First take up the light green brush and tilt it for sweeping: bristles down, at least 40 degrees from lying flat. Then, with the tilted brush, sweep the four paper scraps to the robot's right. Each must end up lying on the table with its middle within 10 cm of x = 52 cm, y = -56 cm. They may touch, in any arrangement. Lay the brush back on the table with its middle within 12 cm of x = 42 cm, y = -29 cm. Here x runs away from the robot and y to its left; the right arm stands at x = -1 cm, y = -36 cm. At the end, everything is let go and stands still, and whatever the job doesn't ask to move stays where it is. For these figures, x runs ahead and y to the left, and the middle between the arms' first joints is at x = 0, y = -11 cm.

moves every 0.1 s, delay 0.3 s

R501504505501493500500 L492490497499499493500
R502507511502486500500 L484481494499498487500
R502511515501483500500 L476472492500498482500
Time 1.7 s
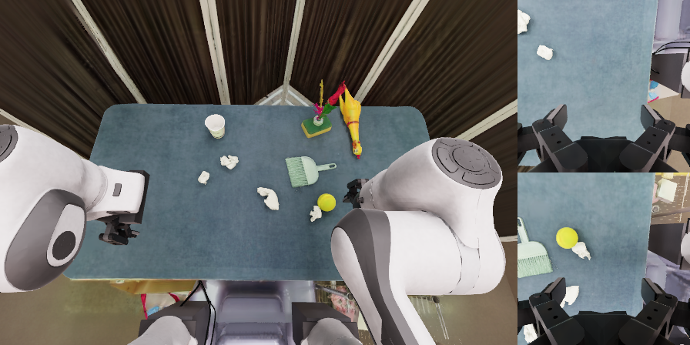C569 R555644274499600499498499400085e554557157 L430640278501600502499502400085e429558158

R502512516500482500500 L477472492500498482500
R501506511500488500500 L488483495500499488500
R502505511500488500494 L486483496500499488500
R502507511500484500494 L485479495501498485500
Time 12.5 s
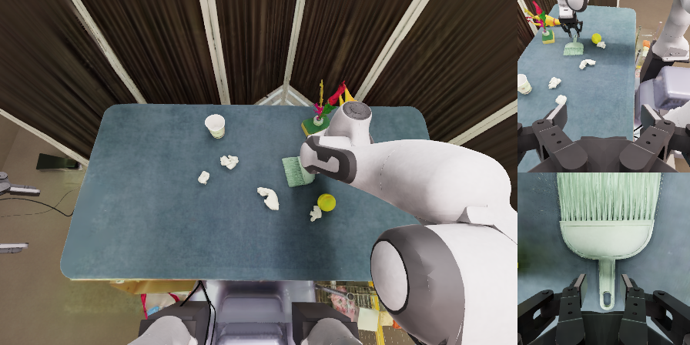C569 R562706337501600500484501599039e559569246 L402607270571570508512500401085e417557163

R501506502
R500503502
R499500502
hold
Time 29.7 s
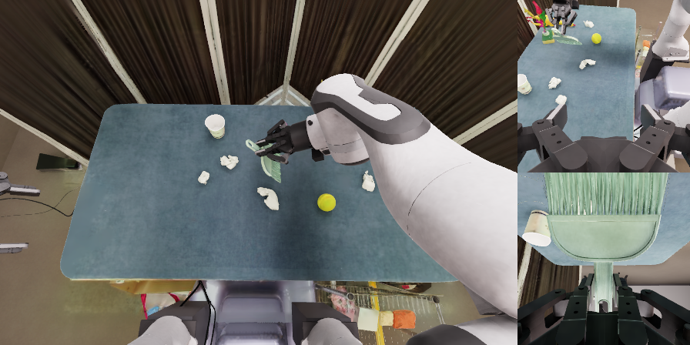C569 R498655329417556503496499400020e554556226 L402607270571570508512500401085e417557163

R465502502
R464502502
R464502503
R464502503
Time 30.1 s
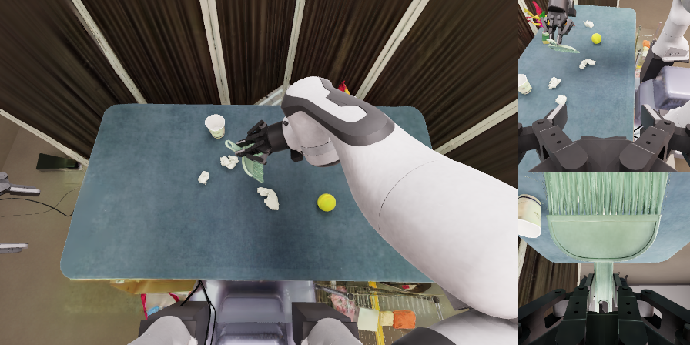C569 R483656329417556503496499400020e550557228 L402607270571570508512500401085e417557163

R465502503
R465502502
R464502502
R464502502
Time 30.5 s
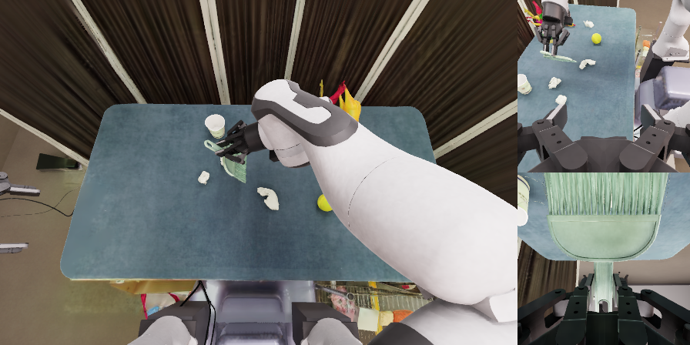C569 R470657330417556503496499400020e547559231 L402607270571570508512500401085e417557163

R464503503
R465502503501501501490
R465502502
R464503501
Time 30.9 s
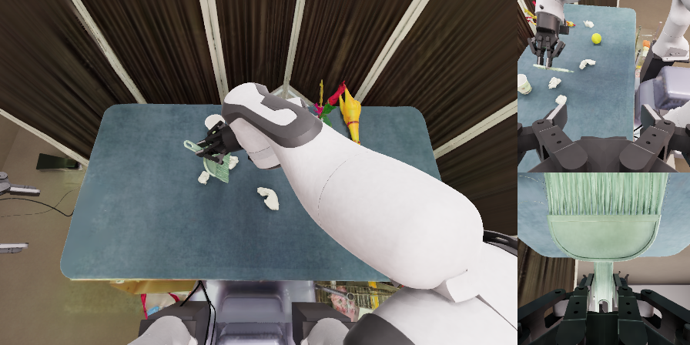C569 R454658330417556503496499400020e542562235 L402607270571570508512500401085e417557163

R464504502
R464506503
R465507503
R466509503
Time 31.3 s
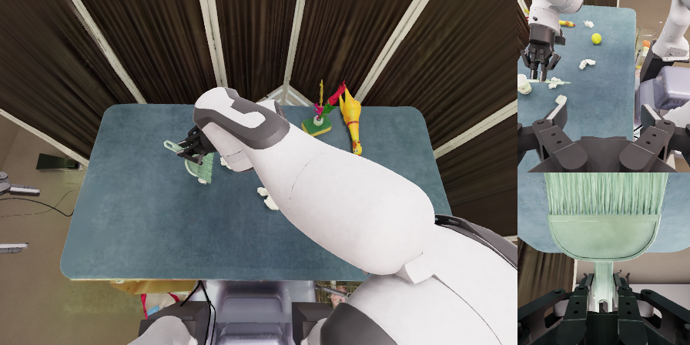C569 R439659331417556504495500400020e538566239 L402607270571570508512500401085e417557163

R466511502500501499490
R468517502
R470520502
R479526503
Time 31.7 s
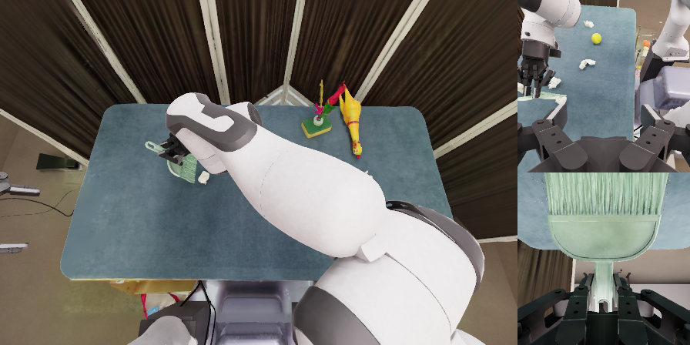C569 R425662332417556504495499400020e532572244 L402607270571570508512500401085e417557163

R486531503
R496534502
R501533501
R514521500500498501490
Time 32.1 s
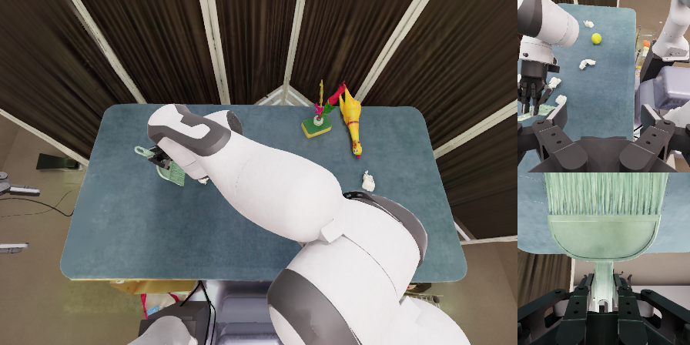C569 R416673332418557504494499400020e526580249 L402607270571570508512500401085e417557163

R522510499500495501490
R532500498500492501490
R536499496500490500490
R536500497500490500490
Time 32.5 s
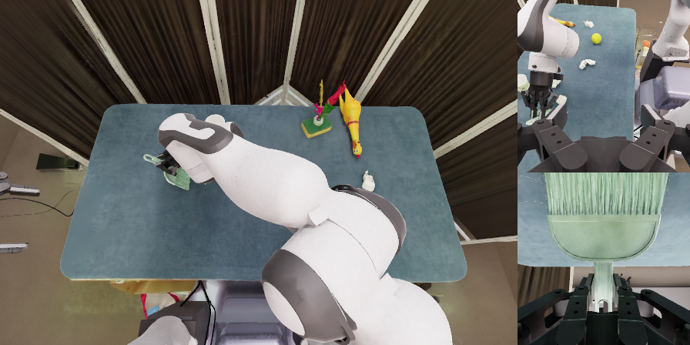C569 R421683332417556502497499400020e527584253 L402607270571570508512500401085e417557163

R536500499500491500490
R535500502500494500490
R535499504500496499490
R534499508500500499490
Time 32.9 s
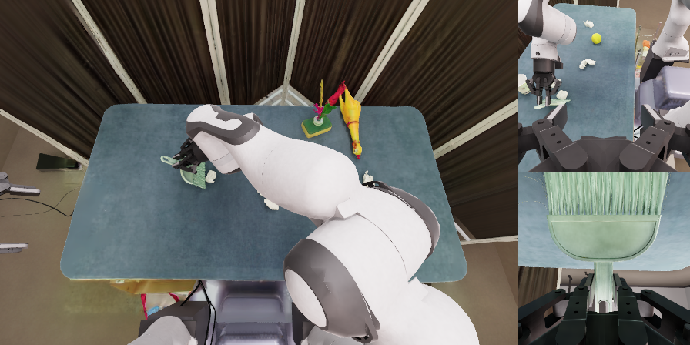C569 R435683332417556491510500401020e534581253 L402607270571570508512500401085e417557163

R533500510499502500490
R533500510500505500490
R533500510500506501490
R534499508500506500490
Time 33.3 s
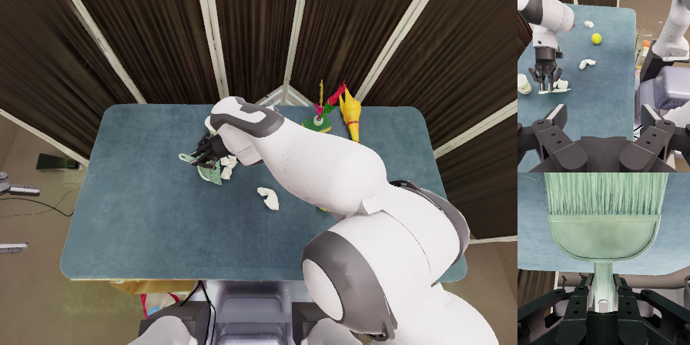C569 R450683335418556491511499401020e540578253 L402607270571570508512500401085e417557163

R534499507500506500490
R535499505500504500490
R534499502501503500490
R535499500
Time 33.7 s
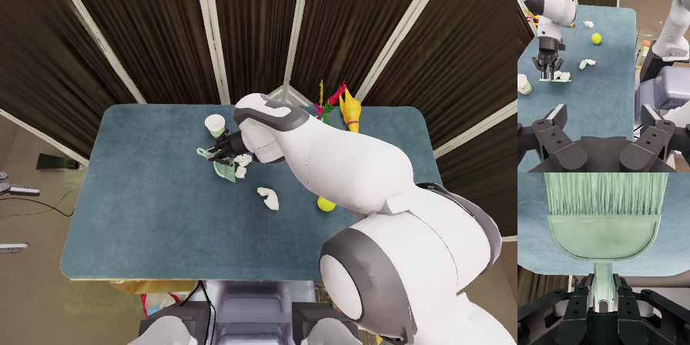C569 R464683339417556498502499400020e545576252 L402607270571570508512500401085e417557163

R535499498
R535499497500498501490
R536500496500497501490
R535500496499496500490
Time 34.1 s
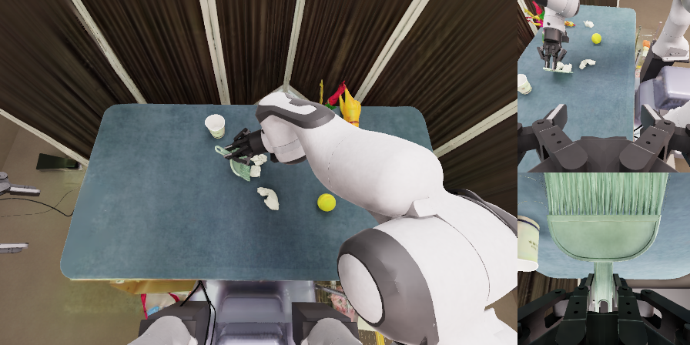C569 R478683339417556501499500400020e551573250 L402607270571570508512500401085e417557163

R535499495500496500490
R520498496500497500490
R517499497500498500490
R517500497500497499490
